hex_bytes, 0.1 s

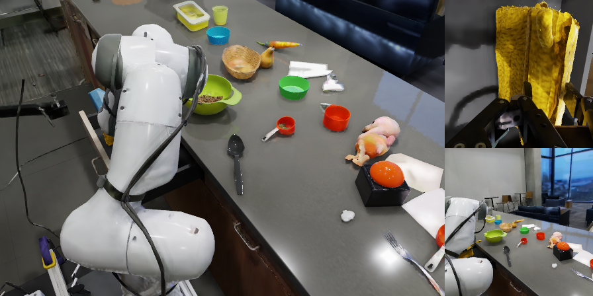R -377 806 1010, -30 84 45, -46 -54 70, 41. Camera 786, 0 69 72, 100 0 0

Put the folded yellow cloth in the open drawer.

8027818207BB806801F16
